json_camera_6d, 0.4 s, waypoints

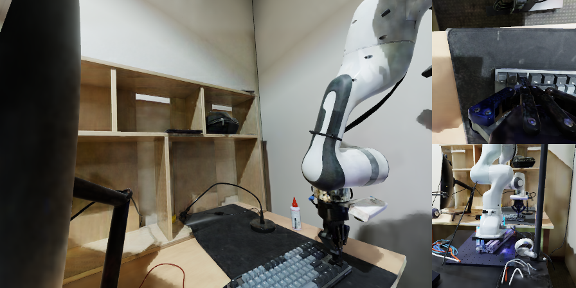R 353 330 466, 5 100 -8, -88 1 -48, 0. Camera 376, -6 -100 7
{"arm": {"position": [0.353, 0.330, 0.466], "rotation": [0.476, -0.093, -0.874, -0.878, 0.011, -0.479], "gripper": 0.000}}

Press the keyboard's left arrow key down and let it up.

{"arm": {"position": [0.354, 0.343, 0.466], "rotation": [0.477, -0.092, -0.874, -0.877, 0.011, -0.480], "gripper": 0.000}}
